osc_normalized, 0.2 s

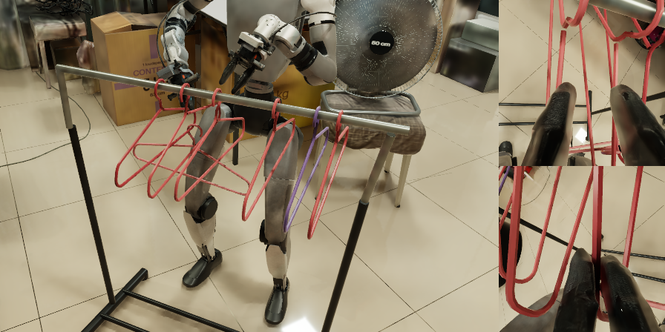R 253 -99 793, 59 59 -55, 30 -79 -53, 6. L 288 36 906, 75 -23 -62, 1 -93 36, 27. Camera 1146 467 1317, -77 -33 -55, -42 91 5

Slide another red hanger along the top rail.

[-0.035, 0.014, 0.037, -0.002, 0.071, 0.000, 1.00, 0.003, -0.108, -0.028, -0.071, 0.066, -0.075, 0.31]
